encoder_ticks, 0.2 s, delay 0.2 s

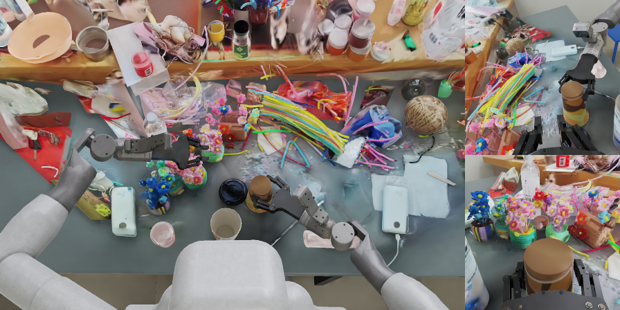R joints 0 48 -44 -94 34 -18 17, 382 -77 123, 57 80 -18, 81 -58 0, 67. L joints -52 57 69 -87 -50 -11 -56, 435 82 259, 8 -95 -30, -98 -2 -17, 22. Camera 21 5 1315, 36 0 -93, 1 -100 0
2044,2596,1549,982,2432,1838,2242,67,1455,2701,2829,1062,1474,1923,1416,22

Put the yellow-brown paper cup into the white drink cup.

2044,2596,1549,980,2433,1842,2242,62,1455,2701,2829,1062,1474,1923,1416,22
